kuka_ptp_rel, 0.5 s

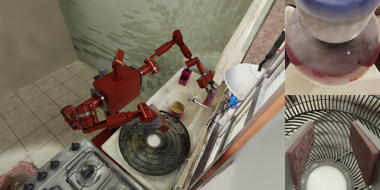R joints 29 91 -14 -64 122 56 -1, 497 17 191, 27 51 -82, 89 -46 1, 32. L joints 130 -41 48 98 90 46 -45, 587 518 172, 67 -3 -74, -4 -100 0, 62. Torso joints 569. Base. Head 42 34. Camera 738 -486 997, -48 52 -71, 74 67 0

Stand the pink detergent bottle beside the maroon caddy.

R: GRIP(31.6)
L: PTP_REL {A1 -1.39, A2 0.36, A3 -0.16, A4 0.26, A5 -1.03, A6 1.07, A7 0.72}
L: GRIP(22.0)
